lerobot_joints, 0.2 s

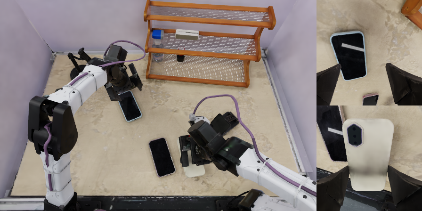R joints 42 69 39 -33 2 33, 174 -126 72, 33 27 -90, 19 -96 -22, 76. L joints -19 125 104 -46 -1 -43, 460 123 76, 37 -11 -92, 35 -90 25, 92. Camera -2 -17 802, 48 2 -88, 0 -100 -2
{"right_j1.pos": 42.1, "right_j2.pos": 69.4, "right_j3.pos": 38.8, "right_j4.pos": -33.4, "right_j5.pos": 1.9, "right_j6.pos": 32.8, "right_grip.pos": 82, "left_j1.pos": -19.0, "left_j2.pos": 124.9, "left_j3.pos": 104.0, "left_j4.pos": -45.9, "left_j5.pos": -1.4, "left_j6.pos": -42.8, "left_grip.pos": 100}

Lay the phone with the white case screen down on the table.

{"right_j1.pos": 46.8, "right_j2.pos": 78.2, "right_j3.pos": 36.9, "right_j4.pos": -33.6, "right_j5.pos": 12.7, "right_j6.pos": 35.4, "right_grip.pos": 54, "left_j1.pos": -22.1, "left_j2.pos": 131.4, "left_j3.pos": 109.8, "left_j4.pos": -54.8, "left_j5.pos": -14.2, "left_j6.pos": -44.9, "left_grip.pos": 100}
